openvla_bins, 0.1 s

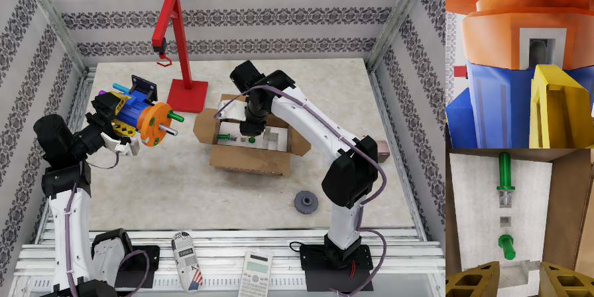R 76 -72 917, -12 24 96, 10 -96 25, 29. L -238 -90 774, 59 -63 50, -5 60 80, 86. Camera 956, -2 -49 -87

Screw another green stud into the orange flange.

128 128 130 127 130 128 81 128 128 128 128 128 128 125
